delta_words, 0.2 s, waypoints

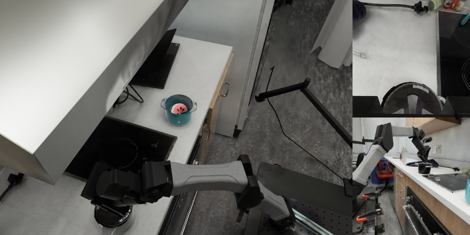R -186 779 344, -68 69 23, 25 -9 97, 30. Camera 883, 0 75 66, 100 0 0

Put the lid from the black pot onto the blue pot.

R right 0 close 30
